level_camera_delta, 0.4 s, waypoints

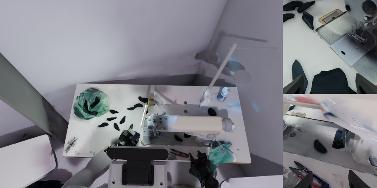R 299 1280 243, -21 47 86, 97 1 23, 47. L -55 1361 380, 55 55 63, 74 3 -67, 69. Camera 1409, -1 90 44, 100 1 0

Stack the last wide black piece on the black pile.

R500500500500500500501 L464451459499500500501
